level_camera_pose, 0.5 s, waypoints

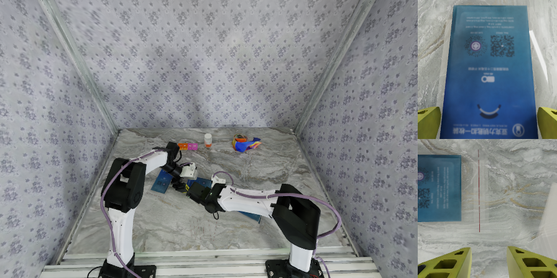R 43 767 345, 12 86 50, 98 -1 -22, 28. L -80 791 442, 60 79 -9, -20 4 -98, 75. Camera 811, 1 73 68, 100 -1 0
R511692336512586550598499478028 L480698360560579491480504402075

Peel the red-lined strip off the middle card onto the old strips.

R510692338514582555597499477028 L481700357560578485478498402064
